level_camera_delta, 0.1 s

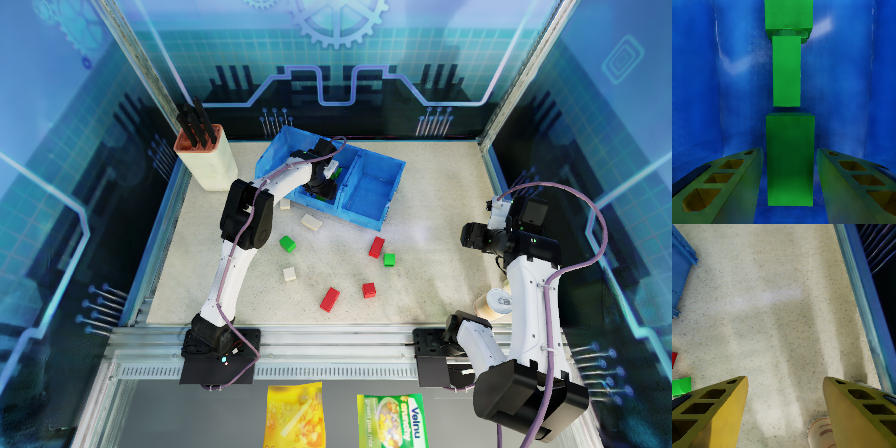R 374 672 348, 10 83 55, 98 1 -20, 61. L -45 822 600, 13 95 30, 92 0 -39, 41. Camera 847, 0 87 50, 100 0 0

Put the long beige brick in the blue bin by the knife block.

R500500500500500500499 L498452494500500500499
